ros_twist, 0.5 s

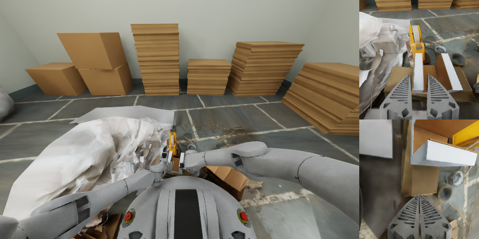R 473 -96 107, 32 -16 -93, 94 -9 34, 0. L 520 114 153, 64 -10 -76, -16 -99 0, 51. Base. Camera 44 25 976, 78 0 -63, 0 -100 0

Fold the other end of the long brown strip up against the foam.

right_twist: {linear: {x: 0.000, y: 0.000, z: 0.000}, angular: {x: 0.00, y: 0.00, z: 0.00}}
right_gripper: {position: 0.000}
left_twist: {linear: {x: 0.015, y: -0.001, z: -0.010}, angular: {x: 0.02, y: 0.07, z: 0.00}}
left_gripper: {position: 0.052}
cmd_vel: {linear: {x: 0.000, y: 0.000}, angular: {z: 0.000}}
